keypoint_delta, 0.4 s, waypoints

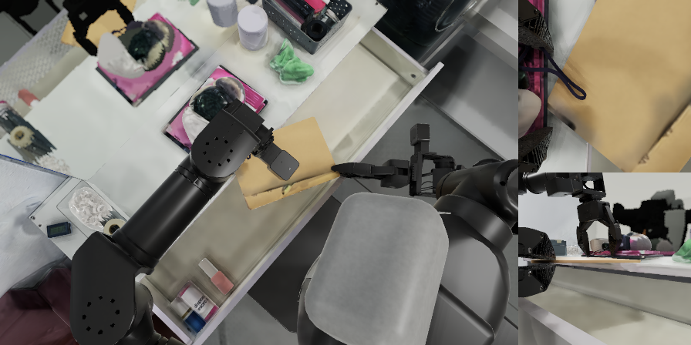R 187 777 144, -99 9 11, 8 100 -2, 4. L -59 790 208, -14 98 11, -63 0 -78, 92. Camera 792, 0 99 17, 100 0 0

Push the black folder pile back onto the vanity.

R506501497501503499500494499 L498500502499499500500500500
